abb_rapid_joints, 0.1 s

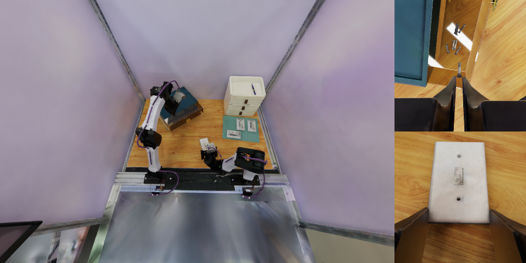R joints 73 99 22 45 53 26, 215 -40 27, 91 26 -32, 28 -96 1, 70. L joints -12 118 135 -87 12 29, 407 206 239, 29 -27 -92, -68 -73 0, 5. Camera -158 25 954, 50 1 -86, 2 -100 0
T_ROB_R: MoveAbsJ [72.9,99.0,21.6,45.0,52.8,26.3], vmax, fine, tool0;
T_ROB_R: g_MoveTo 69.5;
T_ROB_L: MoveAbsJ [-11.5,118.1,135.0,-86.6,11.7,29.4], vmax, fine, tool0;
T_ROB_L: g_MoveTo 4.9;

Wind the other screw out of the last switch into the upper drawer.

T_ROB_R: g_MoveTo 56.0;
T_ROB_L: MoveAbsJ [-9.6,117.9,126.3,-81.0,15.7,41.2], vmax, fine, tool0;
T_ROB_L: g_MoveTo 0.0;
